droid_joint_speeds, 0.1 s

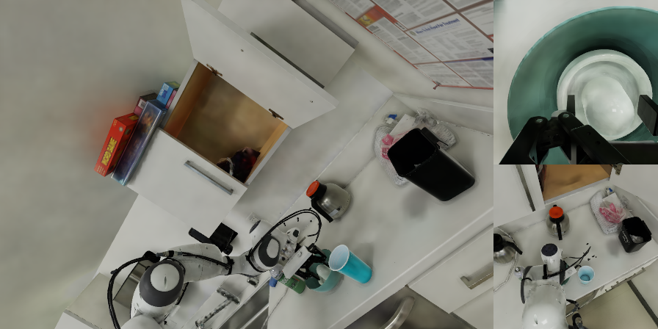R joints 30 28 -14 -118 13 145 -32, 570 159 40, 0 0 -100, -59 81 1, 66. Camera 106 -657 632, 65 75 -9, 37 -43 -82

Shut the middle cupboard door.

[0.07, -0.48, -0.10, -0.12, -0.11, -0.23, 0.03, 0.25]
